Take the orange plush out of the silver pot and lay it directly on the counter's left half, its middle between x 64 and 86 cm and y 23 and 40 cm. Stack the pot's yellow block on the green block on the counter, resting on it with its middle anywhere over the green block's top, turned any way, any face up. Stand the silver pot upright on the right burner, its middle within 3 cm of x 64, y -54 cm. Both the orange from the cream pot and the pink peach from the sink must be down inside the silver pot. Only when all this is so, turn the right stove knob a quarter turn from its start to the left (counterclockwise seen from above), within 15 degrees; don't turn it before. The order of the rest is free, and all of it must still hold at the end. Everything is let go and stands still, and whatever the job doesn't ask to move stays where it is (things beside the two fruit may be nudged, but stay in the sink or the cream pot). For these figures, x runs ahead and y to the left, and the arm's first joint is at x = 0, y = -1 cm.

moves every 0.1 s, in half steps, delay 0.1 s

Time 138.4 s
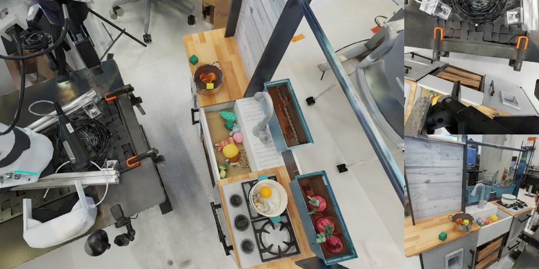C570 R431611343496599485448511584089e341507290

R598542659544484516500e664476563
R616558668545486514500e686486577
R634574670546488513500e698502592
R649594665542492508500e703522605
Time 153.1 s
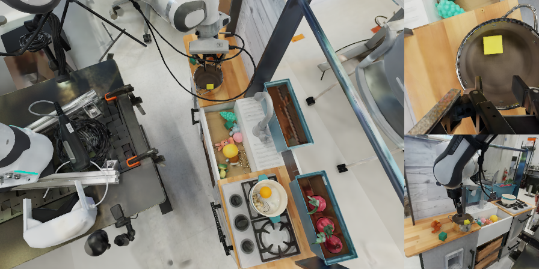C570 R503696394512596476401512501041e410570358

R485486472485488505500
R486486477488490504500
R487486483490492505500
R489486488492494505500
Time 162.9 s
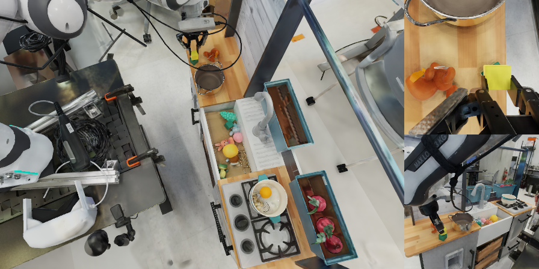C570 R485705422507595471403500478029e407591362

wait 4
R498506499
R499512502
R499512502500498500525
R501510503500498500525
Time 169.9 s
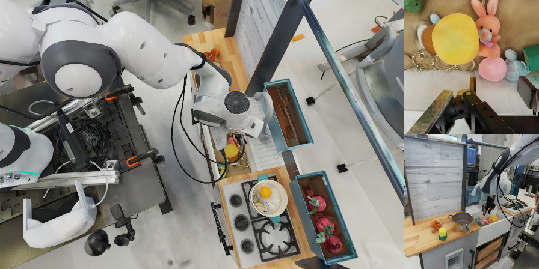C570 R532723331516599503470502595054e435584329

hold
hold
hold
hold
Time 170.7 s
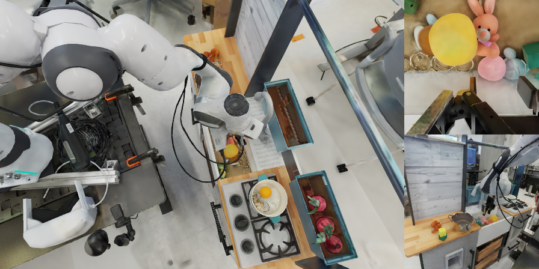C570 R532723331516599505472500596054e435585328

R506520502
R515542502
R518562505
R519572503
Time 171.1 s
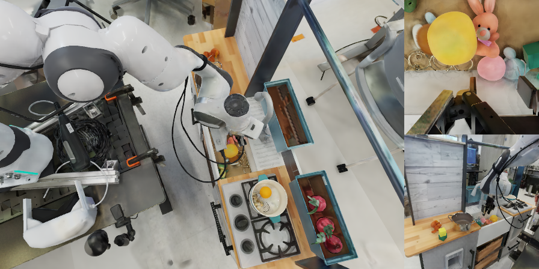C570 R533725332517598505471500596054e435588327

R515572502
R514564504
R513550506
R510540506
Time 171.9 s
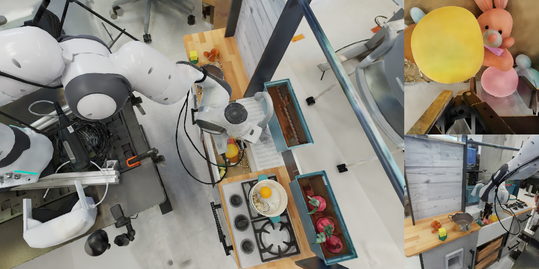C570 R536737332518598506471499596054e435601325

R497528501
R498522499
R498518499
R498512499
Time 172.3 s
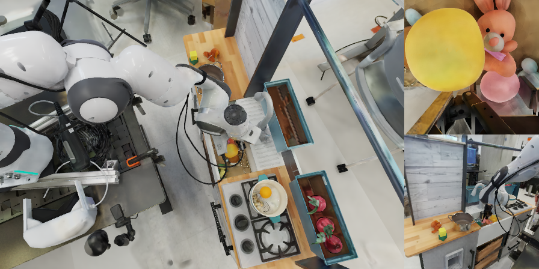C570 R536740332518598507471499596054e435603324

R498510499
R497508501497500505500
R496508500497502505500
R497508498
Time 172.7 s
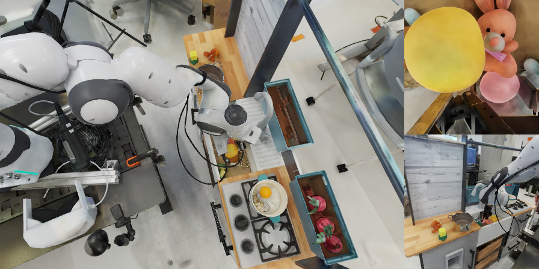C570 R535740333517598507471499596054e434604324

R499506497
R499504497
hold
hold
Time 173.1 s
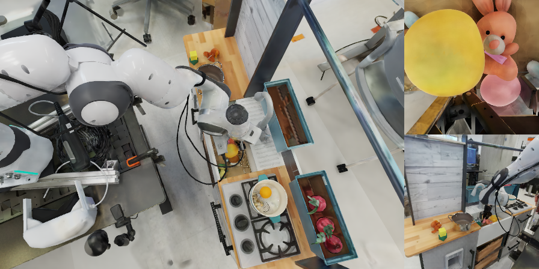C570 R535741332516599505472499596054e434606323

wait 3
R505498503
R513496506
R513496506500498500460
R510498504500498500460
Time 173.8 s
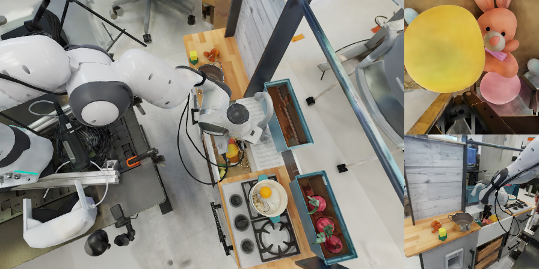C570 R537740333516599505472500596052e434606323

R506502502500500500460
R503504499500500500460
R503502499500500500460
R503502499499500497460
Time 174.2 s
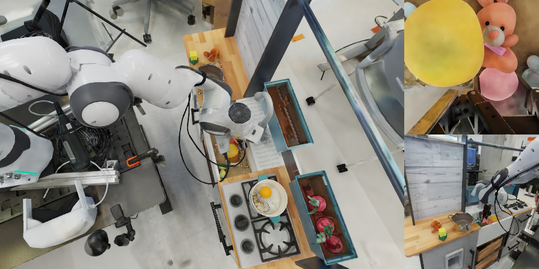C570 R537740333516599505471500596046e434607323

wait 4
R489480495
R472460492
R464420489
R456384491
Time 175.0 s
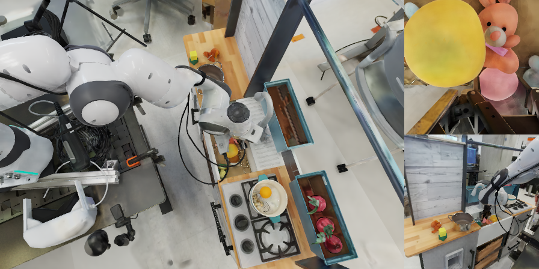C570 R537739331519598503472502596046e434603325

R444358510502514508490
R431344527500528514490
R431378527500524514490
R420390549497532517490
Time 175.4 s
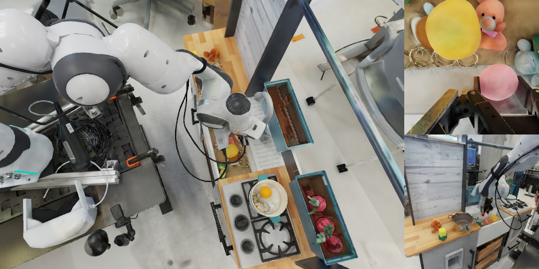C570 R536722333519598501480503598046e433588331

R408402560495540518490
R401408577494550520490
R402408592493554519490
R407420590493550519490
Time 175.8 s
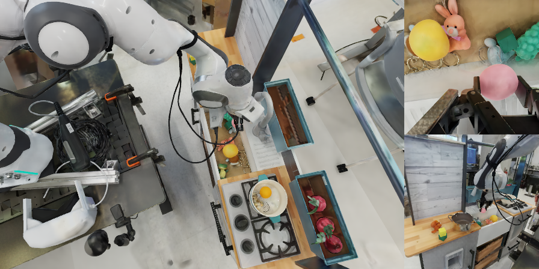C570 R529710345513599495500505600046e427577341

R414430580494546517490
R423444562494540517490
R428452554494540517490
R431454556494540517490
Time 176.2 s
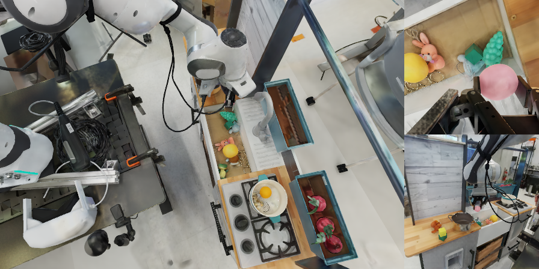C570 R521701360507599489521509597046e419573351

R437456559495538516490
R439456570496538514490
R441458574496538514490
R442460572495536516490
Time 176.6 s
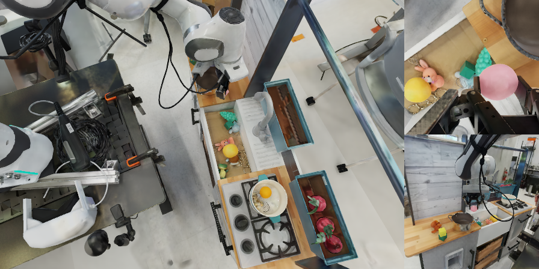C570 R515697371500599486539513591046e414572355

R443468571495536516490
R449476565496534514490
R456484555496530514490
R462490542495524511490
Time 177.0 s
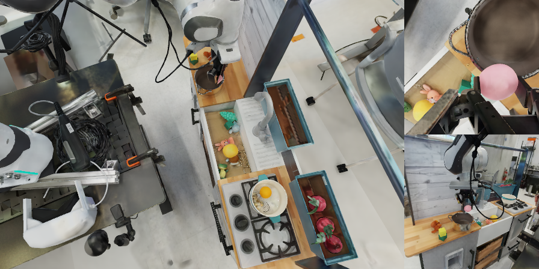C570 R508692382493599485553516583046e411572358

R471496527496518510490
R475504517496514510490
R474510512496514510490
R476512508496512510490
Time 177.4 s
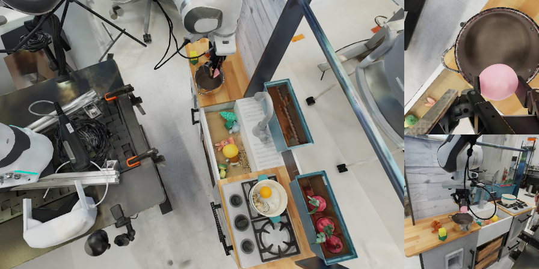C570 R506692387490598484559518578046e411574358

R476514508496512510490
R477512509497510508490
R479510510499510509490
R479508510499510509490
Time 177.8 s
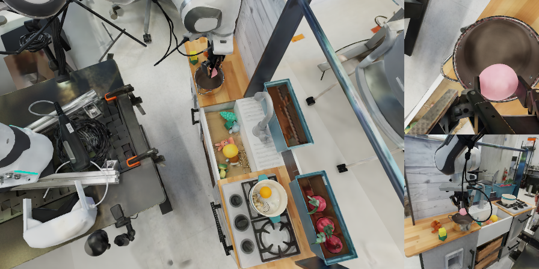C570 R504695389489598483563520575046e411577359

R479506508499508509490
R483502504502506508490
R486500500502504508490
R487496499502504508490
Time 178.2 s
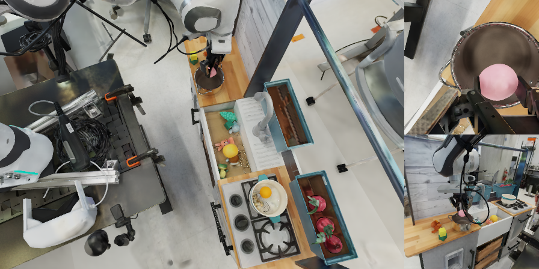C570 R503696390488598482565521573045e411578359

R487494499502502508490
R487494499502502508490
R489496498503502507490
R493496500504502505490
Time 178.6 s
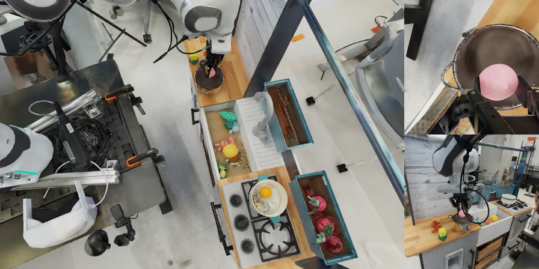C570 R502696389486597482565523573045e411578359

R494496501
R495496504
R495496504
R495496504
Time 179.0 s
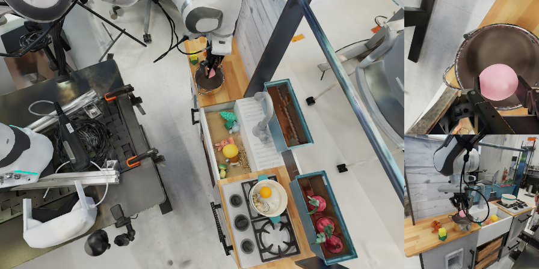C570 R502696389485597483565523572045e412578358

R495496504
R496496502
R496498502
hold
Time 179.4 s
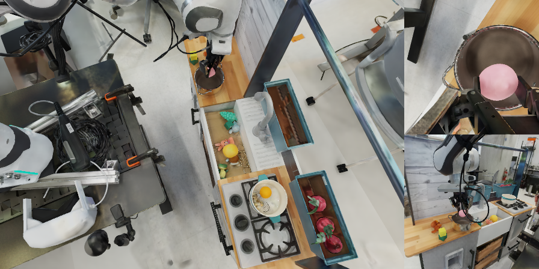C570 R502695390485597483565523573045e412578358

hold
R498502496
R498500496
R498500496
hold
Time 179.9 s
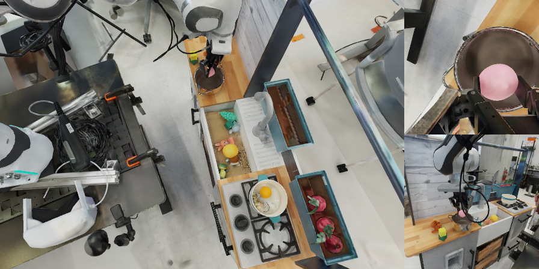C570 R502696390484597484565523573045e412578358

hold
hold
hold
hold
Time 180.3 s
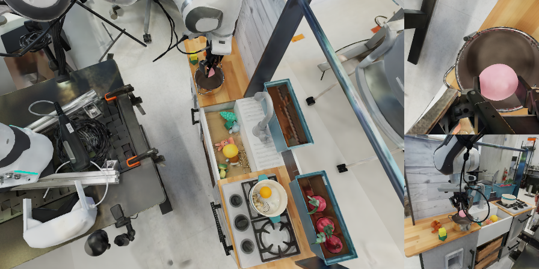C570 R502696390484597484565523573045e412578358

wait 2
R507518500497492493490
R513536499494486487490
R511554493494488487490
R507564488492490490490
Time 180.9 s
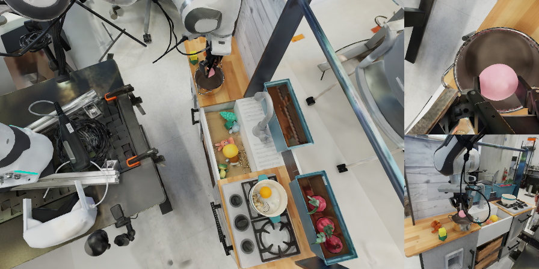C570 R502697390487598484563521575045e411578359

R505564484493494493490
R510558485494496494490
R514546490495496492490
R513538491497496493490
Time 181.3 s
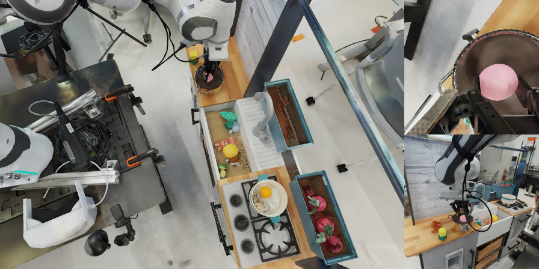C570 R500705388488598482562522575045e411581359

R511532493497498493490
R509530494
R509530494
R507532493
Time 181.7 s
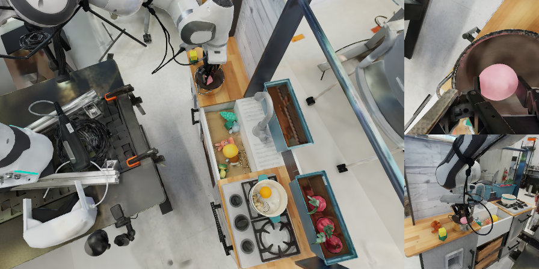C570 R500707387488598481562522575045e411583360

R507530493
R509524494
R511520498
R513516499
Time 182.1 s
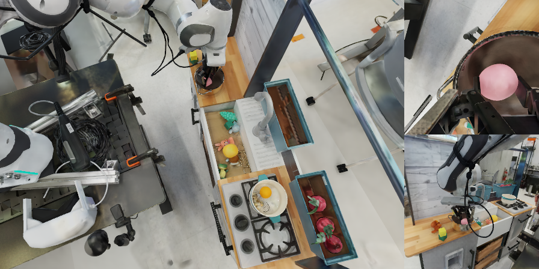C570 R499709387488598481562522575045e411583360

R512514500
R512514500
R510514499
R509510501
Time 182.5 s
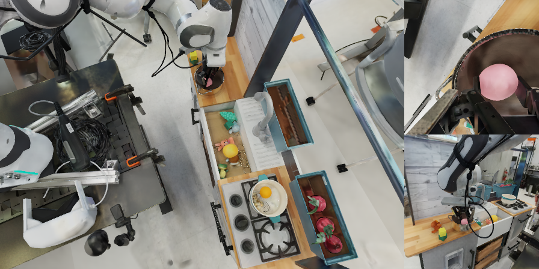C570 R500710386490598481562521575045e411584360

R508506503
R506502506
R507498504
R506498502
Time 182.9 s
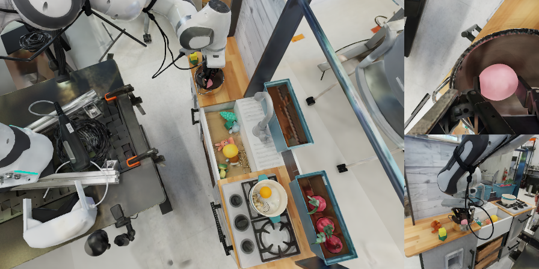C570 R501711387491598481562521576045e411585360

R503498499
hold
hold
R497498498
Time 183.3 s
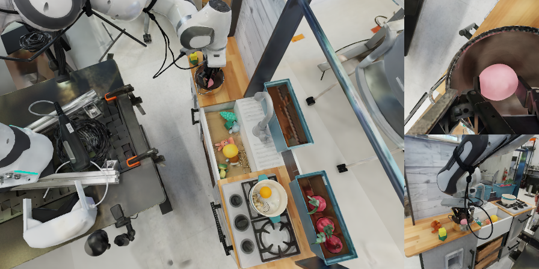C570 R501711387491598481562521576045e411586360

R497498498
R497498498
R496498500
R496498500
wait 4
R500498500500500500514
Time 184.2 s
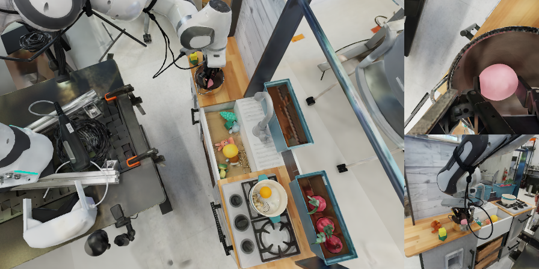C570 R501711386491598480562521576045e411586360

R500498500500500500510
R500498500500500500510
hold
hold
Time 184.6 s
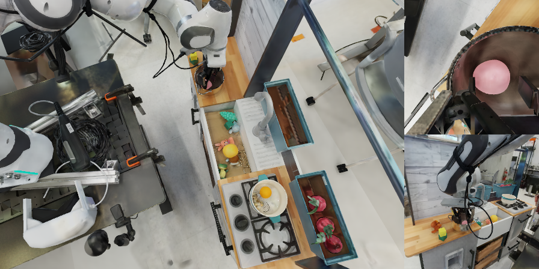C570 R501711387491598480562521576056e411586360

hold
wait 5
R497480501
R496462502
R496436507
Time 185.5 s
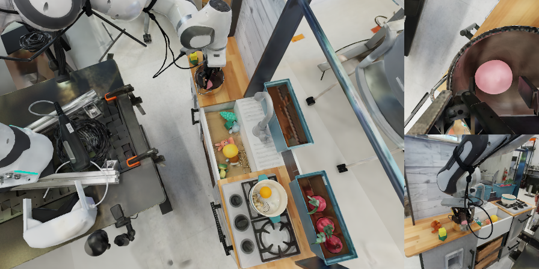C570 R502710387491598480562521576056e410585360

R494416510
R503418481503492502494
R512430448504482500494
R517446421506474499495
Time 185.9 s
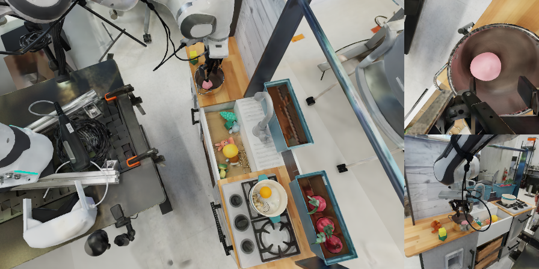C570 R504699388492598482561519577049e410579360

R522462402507470497500
R522474398508468495500
R522480398510468495500
R513486423509474496500
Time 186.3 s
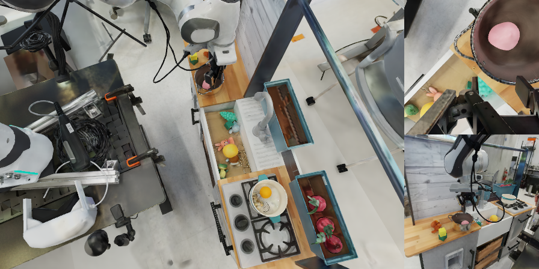C570 R509694374496598482550517585049e410571358

R513486428511474498500
R515486431512472496500
R519486425515470495500
R514490440512476496500
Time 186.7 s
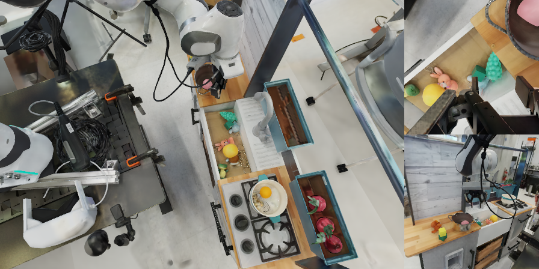C570 R513693362500599484540515590049e412567355

R515490436515474495500
R517490435515472495500
R521488426516468494500
R516490441513476494500
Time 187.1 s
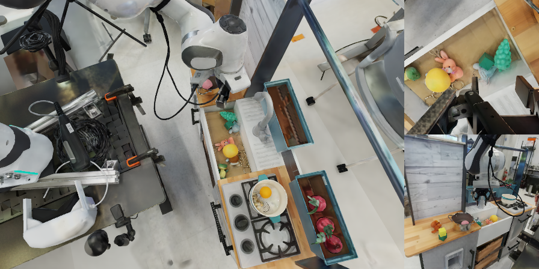C570 R517692351503599488530511595049e415563351

R516488437513474494500
R519488436513472494500
R523488427514468492500
R517490442511476493500
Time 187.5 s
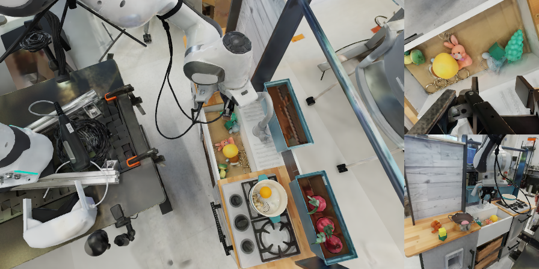C570 R521691341505600492519506598049e420560345

R520488439511476493500
R522488436513472491500
R526488429513468491500
R519490441510474492500
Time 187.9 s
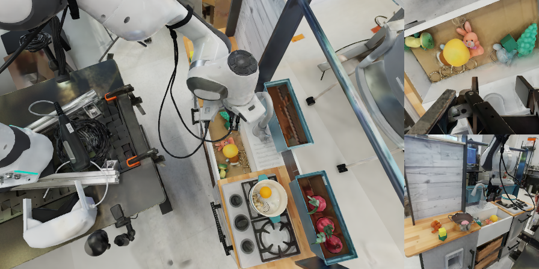C570 R525690330508600497508502600049e424558338

R521488437511474490500
R525488435511472490500
R527488427512470489500
R523488441511476490500
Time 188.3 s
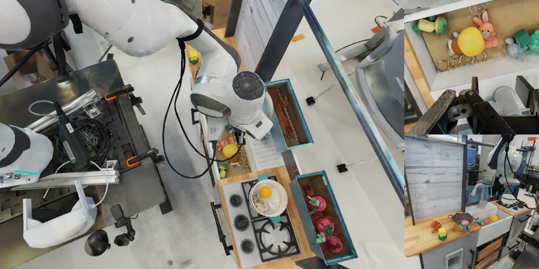C570 R528689319509600502497498600049e428556330

R528488437511476490500
R533488436511472490500
R539488430512470489500
R533490445510476492500
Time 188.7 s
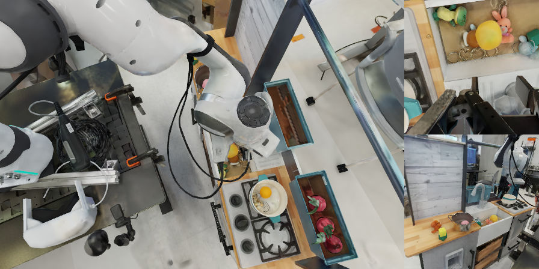C570 R532688308511599507486495599049e431556321

R533492440510474492500
R536492440510472492500
R539492430511468490500
R535496444510474492500
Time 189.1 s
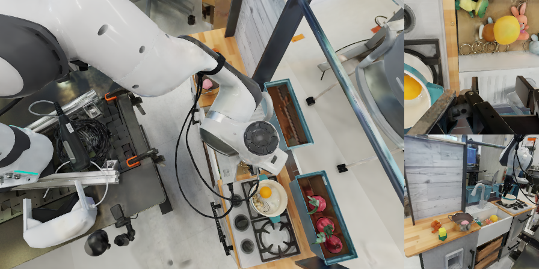C570 R535687298513599512475492596049e434556313

R538500436510474492500
R540504433510472492500
R545508425510468492500
R541510439507474493500
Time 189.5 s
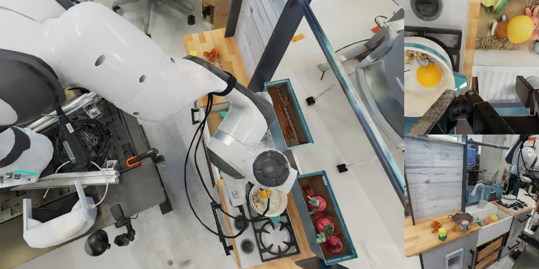C570 R539685288513597518464488592049e436558304

R543514432506474490500
R544516433506474490500
R544516433505472492500
R543516435505474492500
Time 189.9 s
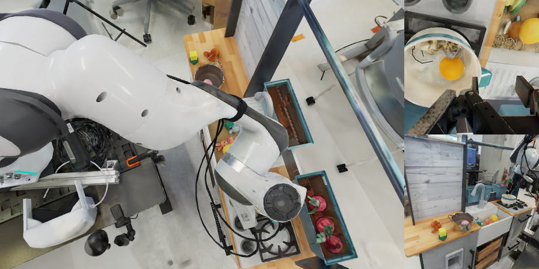C570 R543684278513596523454485588049e438562296

R535516451503480492500
R532520461502482494500
R529522469500484496500
R527522472500484496500
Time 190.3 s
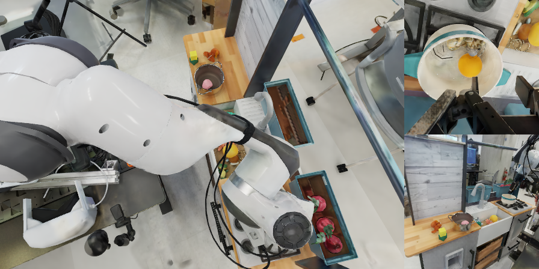C570 R546685272513595527448484584049e439567290

R527522472500486496500
R525522471502486494500
R523520472502488494500
R523518472502488494500
